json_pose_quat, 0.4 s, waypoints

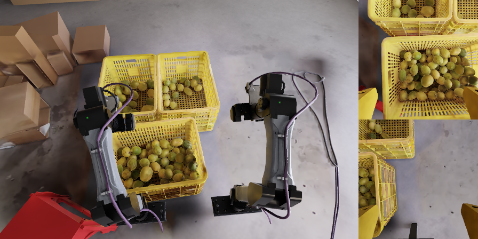R 276 -251 514, 48 0 -88, -1 -100 0, 93. L 278 258 510, 48 1 -88, 2 -100 0, 93. Camera -135 43 1158, 54 -3 -84, -8 -100 -1
{"right": {"position": [0.276, -0.251, 0.514], "rotation": [0.000, -0.969, 0.004, -0.249], "gripper": 0.093}, "left": {"position": [0.278, 0.258, 0.510], "rotation": [0.002, -0.969, -0.012, -0.247], "gripper": 0.093}}

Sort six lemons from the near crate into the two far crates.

{"right": {"position": [0.281, -0.215, 0.495], "rotation": [-0.016, -0.972, -0.062, -0.226]}, "left": {"position": [0.275, 0.267, 0.509], "rotation": [0.003, -0.969, -0.001, -0.246]}}
